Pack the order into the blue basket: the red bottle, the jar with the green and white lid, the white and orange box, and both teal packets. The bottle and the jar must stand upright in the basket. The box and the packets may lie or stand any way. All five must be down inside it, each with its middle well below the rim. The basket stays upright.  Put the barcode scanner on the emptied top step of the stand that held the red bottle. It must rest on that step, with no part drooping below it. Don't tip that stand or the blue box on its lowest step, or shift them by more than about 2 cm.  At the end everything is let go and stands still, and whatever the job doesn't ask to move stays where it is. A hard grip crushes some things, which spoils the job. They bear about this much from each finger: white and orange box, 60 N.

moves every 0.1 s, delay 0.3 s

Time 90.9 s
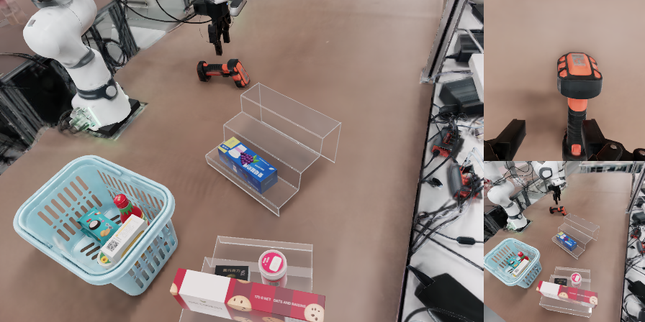C548 R460652527498600499471499404064e376510487

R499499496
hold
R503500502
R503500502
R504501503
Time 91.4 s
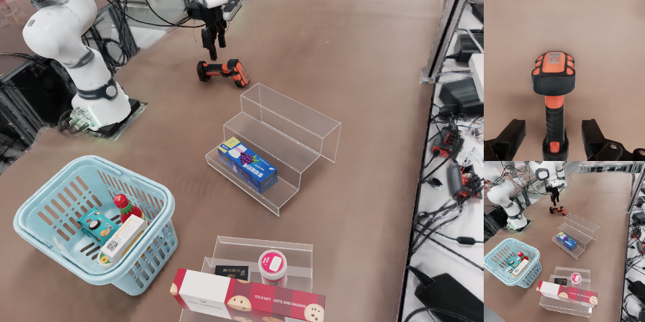C548 R457651520499600499468498405064e369509488

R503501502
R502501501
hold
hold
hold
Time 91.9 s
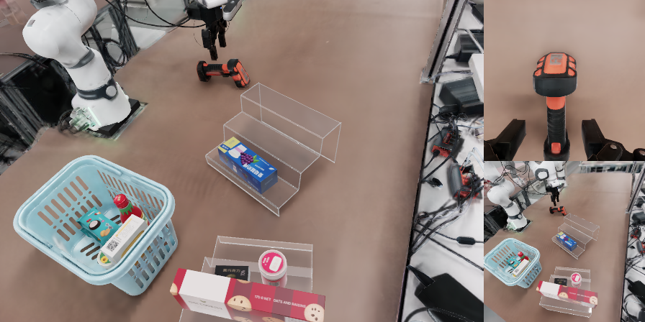C548 R457651520500600500469500405064e369509488

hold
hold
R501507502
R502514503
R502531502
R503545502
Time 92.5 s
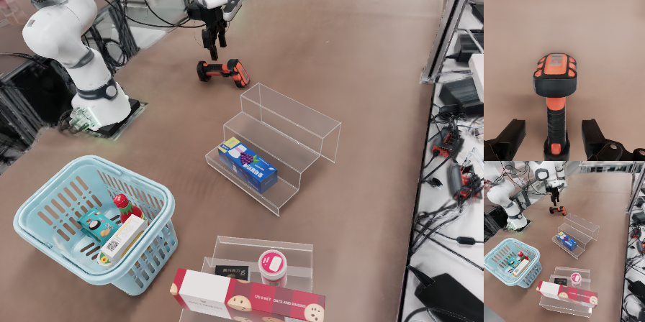C548 R458651520501600500469500405064e370509488

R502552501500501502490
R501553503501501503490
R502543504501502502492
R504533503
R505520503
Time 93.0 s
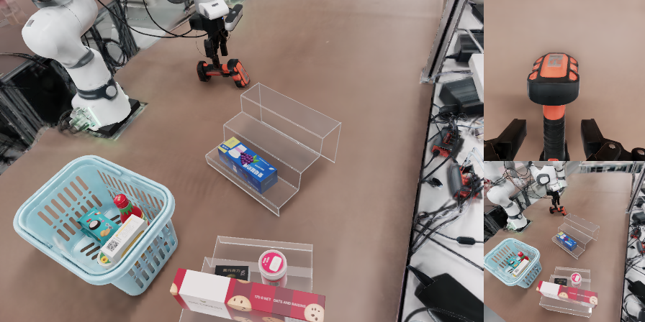C548 R457663520501600500470500405054e380511486

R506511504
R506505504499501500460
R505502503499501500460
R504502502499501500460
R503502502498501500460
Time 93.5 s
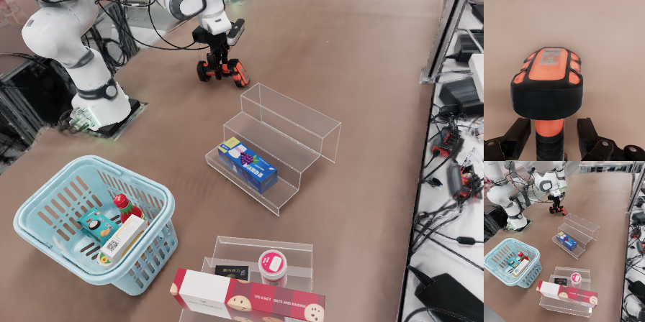C548 R457671520500600502469501405053e390514483

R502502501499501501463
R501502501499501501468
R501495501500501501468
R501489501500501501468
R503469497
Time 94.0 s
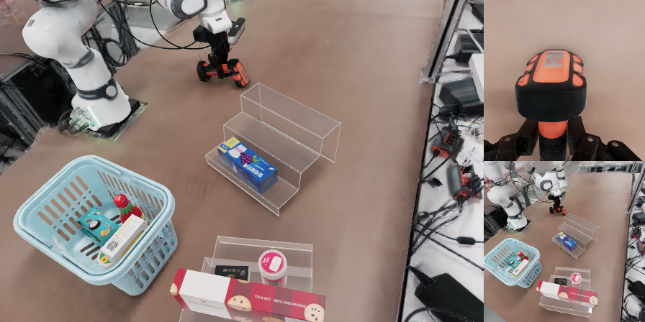C548 R458670521501600501469501405032e390514483

R504450494
R513432475499503500490
R520420457498505499490
R525419442497507499490
R527422435498508499490
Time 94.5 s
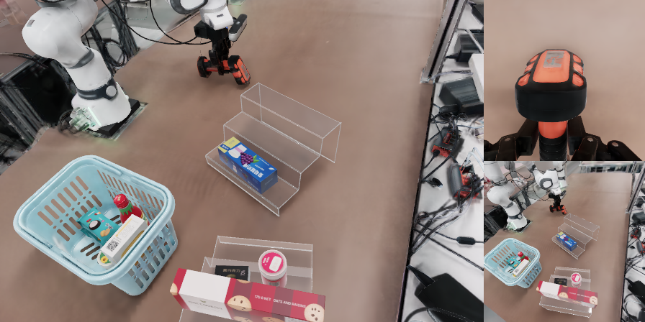C548 R460665521499600503467502406032e386513484

R528429432499509500490
R529436432500509501490
R532445432501509501490
R535453431502509501490
R538464427502508501490
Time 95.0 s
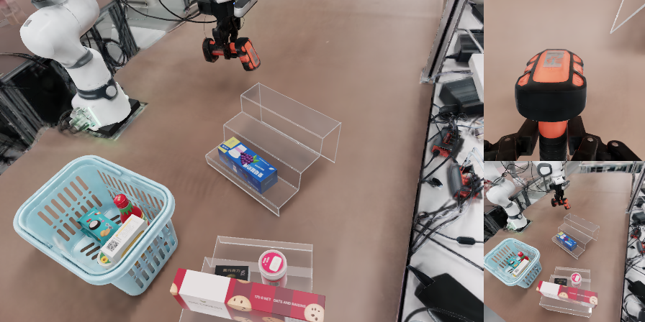C548 R473637498501600499454499411032e370508485

R541473424501508502490
R544482423501508503490
R546487423502507503490
R548489424502507503490
R549488423503507502490
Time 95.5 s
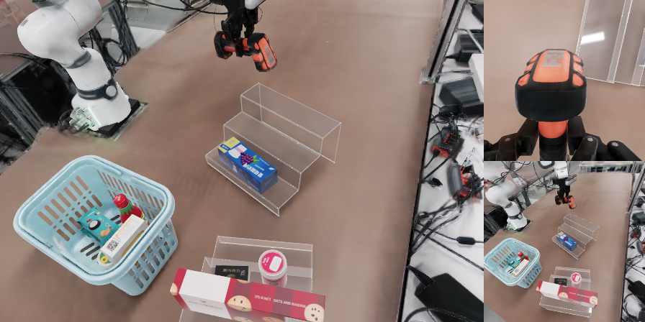C548 R485623472502600498442500418032e372509480

R548487428503507502490
R546487432502507502490
R539495445502505502490
R532503458502503502490
R521509477502501502490
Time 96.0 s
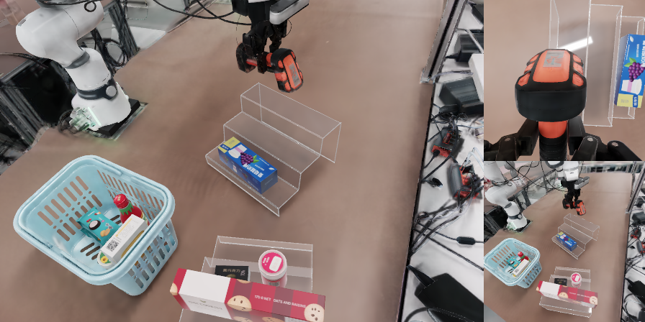C548 R501619442502600499432500427032e387514468

R512512490
R505507498
hold
R501495501
R500493502
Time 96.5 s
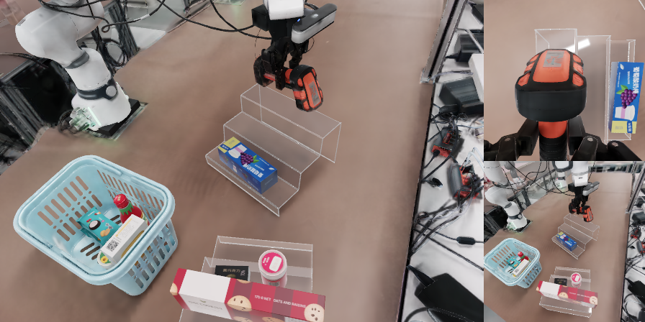C548 R511622428500600499428500430032e398520460

R499494502
R498496502
R498499501
R498500500
hold
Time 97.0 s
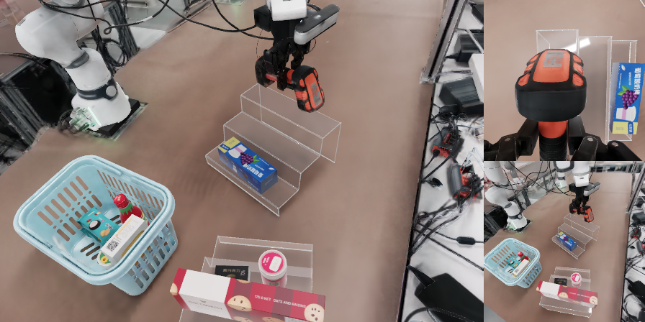C548 R512622428500600500428500430032e399521460

hold
hold
hold
hold
hold
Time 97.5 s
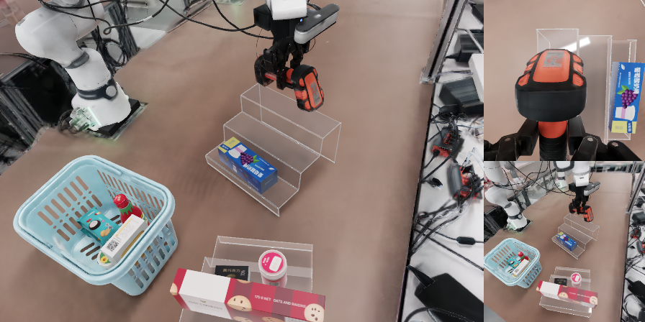C548 R511622428500600500429500430032e399521460

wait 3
R500506501
R501512501
R502521500
R504528500
R506528499
R506526498
R505520497
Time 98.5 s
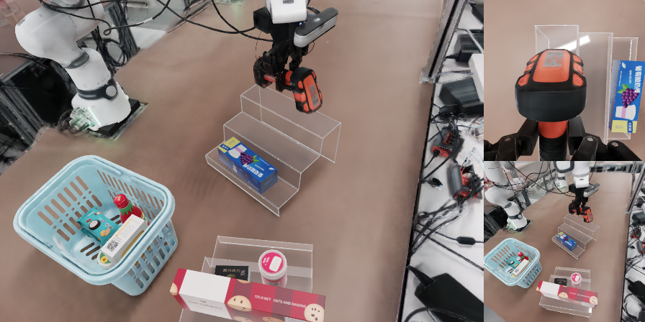C548 R511624429498600501429499429032e399521459

R505516497
R504510497
R504506497
R504503497
R504503497
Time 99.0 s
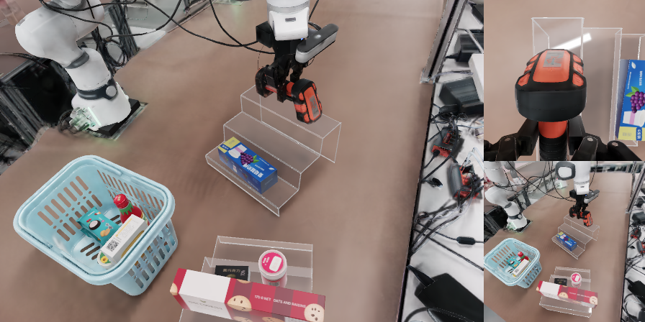C548 R511632429498600502430500429032e402523458

R504504497498501498514
R503504497
R500503498499502499518
R498503500500502500514
R496503501500501500507
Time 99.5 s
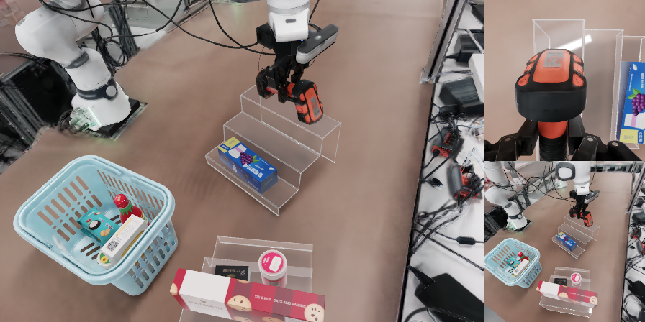C548 R512633429499600501430500429036e402524458

R496502502
R497501502
R496500502
R496500502
R496500502
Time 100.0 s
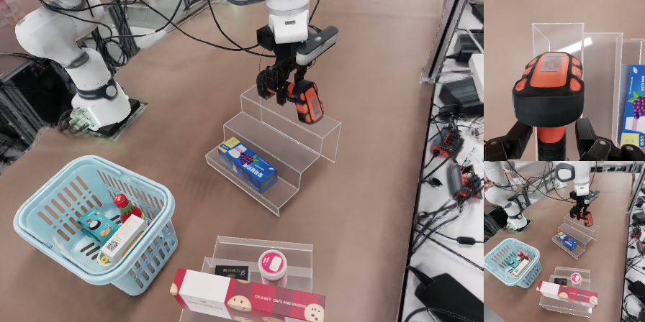C548 R512634428501600500429501429050e402524458

R497499502
R498498502
R499498502
R499498502
hold
hold
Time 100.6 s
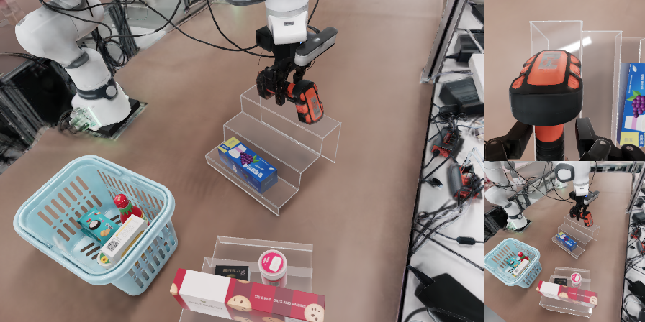C548 R511634428500600500429500430050e402523458

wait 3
R501496501
R501490501
R501475500500500500513
R500461500500500501513
R500448501501500501512
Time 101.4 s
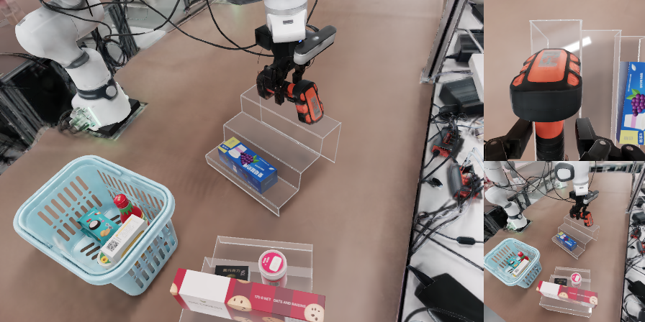C548 R511633428500600500429500430050e401523459

R500440501501500501505
R500445501
R500453501
R500468501
R501480500501498502500
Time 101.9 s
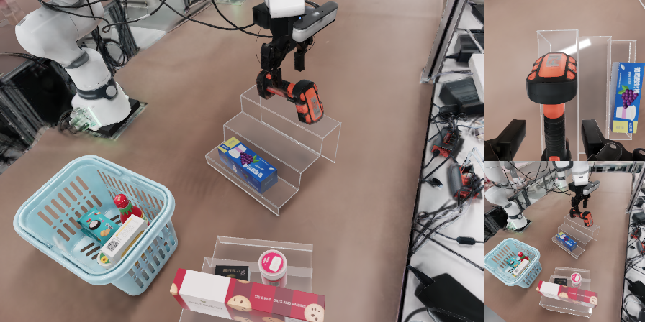C548 R511616428501600499428501431063e397520461

R501491500502498502500
R502497500502498502500
R502499499502498502500
R502500499501498502500
R502500499
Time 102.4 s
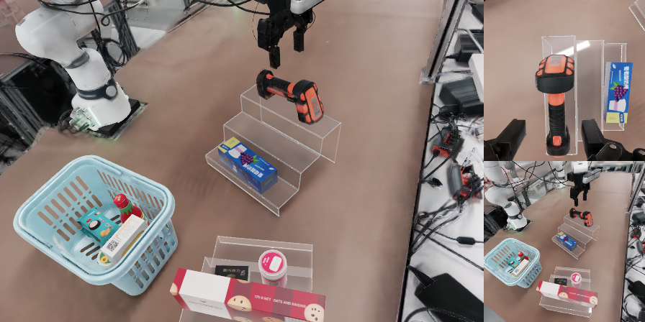C548 R511607429502600499428500431063e395518462

R502500499
R503500499
R504501499
R504502499
R503502499
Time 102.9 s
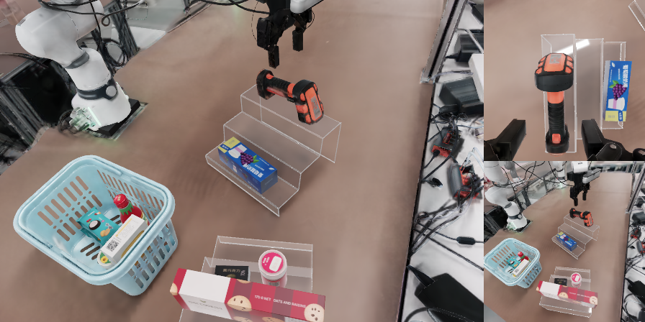C548 R510607429500600500428500431063e395518462

hold
hold
hold
R499498501
R499499501
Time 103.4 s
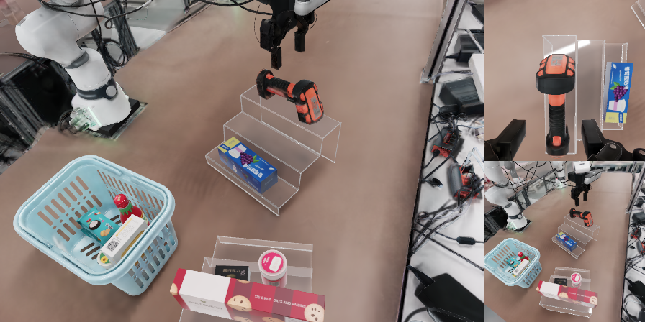C548 R512608428500600500429500430063e397519461

hold
R498499500
R498500499
R498500499
R498500499
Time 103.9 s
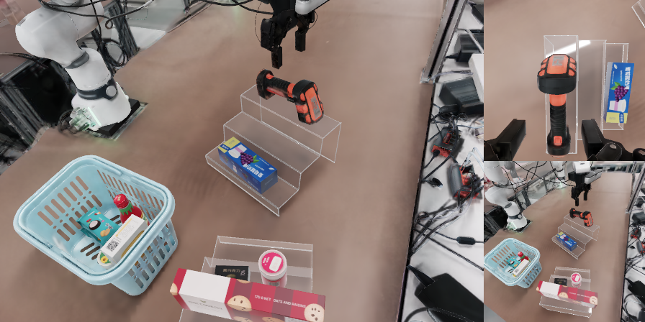C548 R512607428500600500429500430063e397520461

R498500499
R498500499
R498500499
R498500499
R498500499
R498500499
R498500499
R498500499
R498500500
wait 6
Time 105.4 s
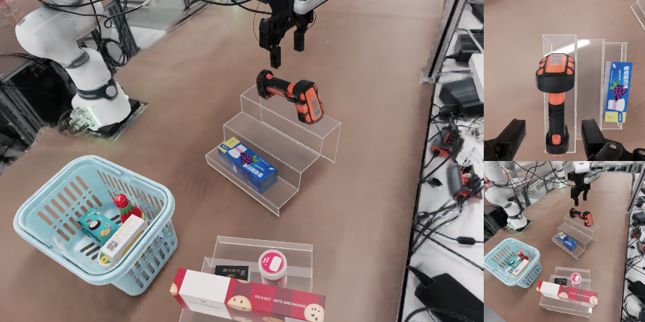C548 R511607428499600500429500429063e397519462

done
